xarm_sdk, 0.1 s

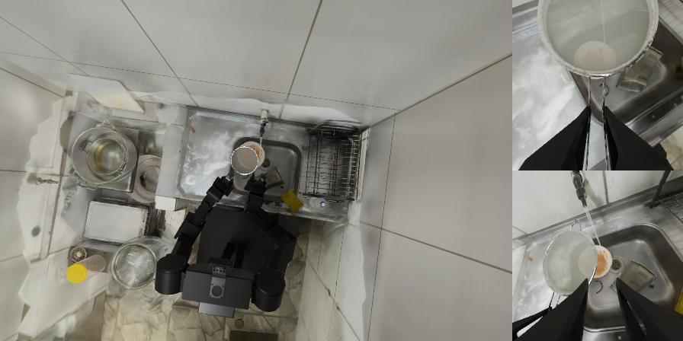R 464 -81 185, 74 4 -67, -16 -96 -23, 40. L 427 60 116, 53 -30 -79, -49 -87 0, 23. Camera 410 -85 1566, 6 1 -100, 16 -99 0
right.set_servo_cartesian([464.3, -81.0, 184.8, -160.7, -45.1, -23.5])
right.set_gripper_position(340)
left.set_servo_cartesian([427.5, 60.0, 116.2, -179.7, -37.8, -29.7])
left.set_gripper_position(196)

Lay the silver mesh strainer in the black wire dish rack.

right.set_servo_cartesian([469.7, -77.4, 184.6, -160.9, -45.2, -23.3])
right.set_gripper_position(341)
left.set_servo_cartesian([427.0, 54.5, 117.2, -180.1, -37.9, -29.7])
left.set_gripper_position(0)
